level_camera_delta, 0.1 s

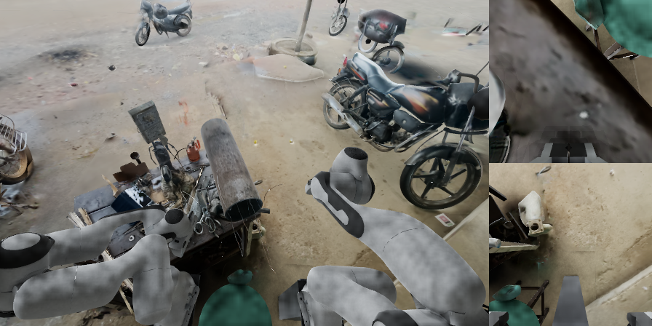R 347 765 422, -1 100 -1, 100 1 -7, 78. L -285 1059 344, 0 100 1, -25 1 -97, 1. Camera 1072, 0 78 62, 100 0 0

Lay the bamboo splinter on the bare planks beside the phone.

L515494489498500500499
